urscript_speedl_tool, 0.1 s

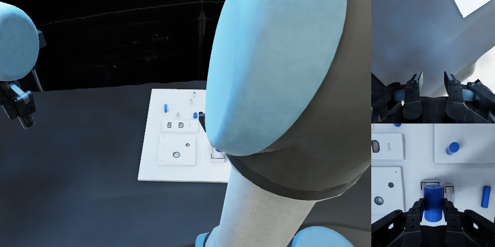R 101 638 547, 0 100 0, 100 0 -3, 30. L -317 412 406, -2 100 0, 82 2 -57, 36. Camera 723, 0 73 68, 100 0 0

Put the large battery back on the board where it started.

speedl(in_tool([-0.018, 0.159, 0.057, 0.00, 0.00, -0.02]), a=5) # right
rq_move(254) # right
speedl(in_tool([0.000, 0.000, 0.000, 0.00, 0.00, 0.00]), a=5) # left
rq_move(148) # left
